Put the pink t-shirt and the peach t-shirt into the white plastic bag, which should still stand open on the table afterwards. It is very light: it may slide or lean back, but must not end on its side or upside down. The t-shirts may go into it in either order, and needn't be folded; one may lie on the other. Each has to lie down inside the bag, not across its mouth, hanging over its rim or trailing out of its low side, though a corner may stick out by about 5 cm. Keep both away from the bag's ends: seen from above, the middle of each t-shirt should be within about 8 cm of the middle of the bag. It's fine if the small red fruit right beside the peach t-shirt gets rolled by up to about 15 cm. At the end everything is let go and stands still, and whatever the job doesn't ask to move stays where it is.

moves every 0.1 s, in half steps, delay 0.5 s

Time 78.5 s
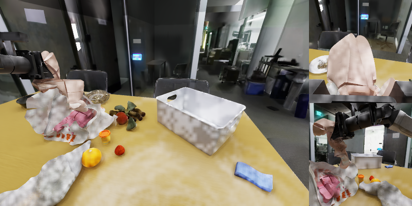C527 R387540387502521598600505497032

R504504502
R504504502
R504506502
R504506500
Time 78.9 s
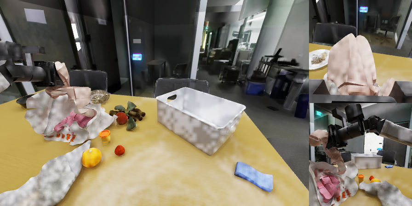C527 R388550395502527596600503497032

R504504500
R504506500
R504502500
hold
R503492499
R501492498
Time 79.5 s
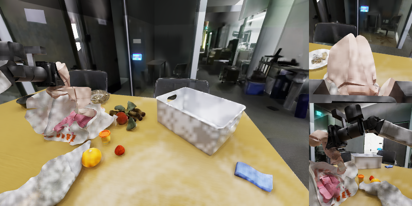C527 R388550396502527596600504497032

R500492500
R501492498
R501490498
R501490498
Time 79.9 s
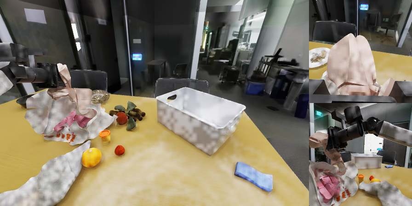C527 R389552396502528596600504497032

R501492498
R501492498
R501492498
R501492498
R501494498
R499498497499500502490
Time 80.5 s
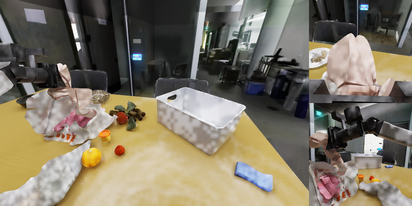C527 R388552396502528596600504497032

R499502497497502503490
R494514498493502506490
R493526497489504511490
R486548498485506515490
R481566499479506519490
R476582501477508523490
R471600503472508525490
R468612504472510525490
R465610505475512529490
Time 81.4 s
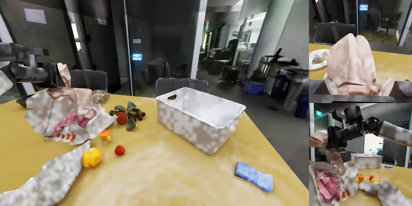C527 R388552396502528596600508496031

R462610508478512527490
R459598509481512529490
R463576511487510525490
R467566512490510524490
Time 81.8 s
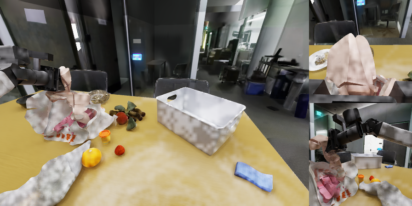C527 R386557395502533594598519491031

R473556513492508518490
R476550510493506512490
R479544509492504508490
R482542506492502503490
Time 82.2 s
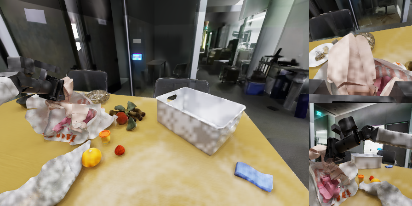C527 R383568395502542591594531483031

R484542506491500501490
R487542505492500499490
R487542505492500499490
R487542505492500499490
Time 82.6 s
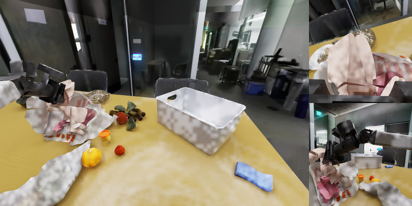C527 R381571395502543590590539479031

R489540506492500499490
R493538506493500497490
R498528504494502498490
R504518500
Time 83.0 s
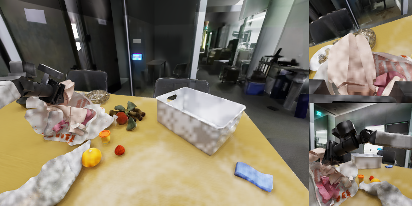C527 R380572395502543590589541479031

R507512499
R507512499
R505510498
R505510498
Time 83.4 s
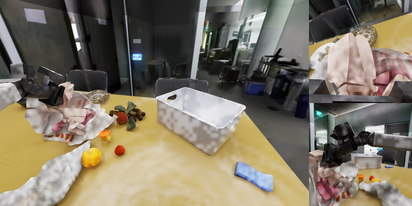C527 R378575396501544590589541479031

R503508497
R502508496
R502508496
R502508496
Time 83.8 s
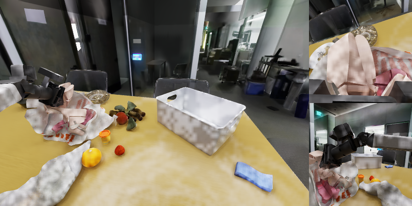C527 R378575396501544590589541479031

R502508496
R501506498
R501504498
R501504498
R501504498
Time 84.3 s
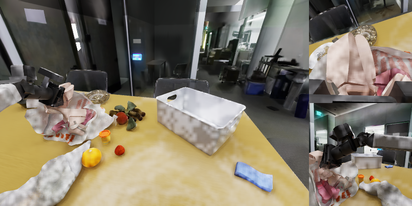C527 R378576396502544590589540478031

R501504498
R501504498
R501504498
hold
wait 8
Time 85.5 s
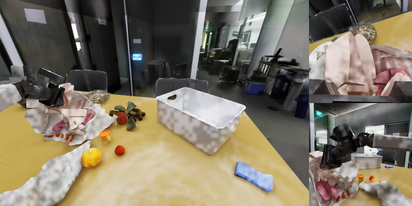C527 R378576396502545589589540478031

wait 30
R500504500498500504490
R500508500497502507490
R501524498494508515490
R501538498491512522490
R502550501487514527490
R506558502485516526490
R507558503483512521490
R508562501483510515490
R507558499484506508526
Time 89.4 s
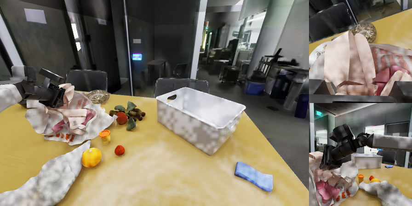C527 R377577396501546589587543477031

R509548495486504503526
R512544492486504498525
R509534493490504498505
R508514497
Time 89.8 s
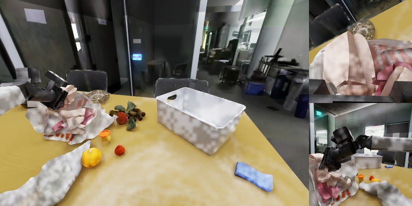C527 R377579397500547588580553471031

R509502499
R509498499
R507496499
R506496500
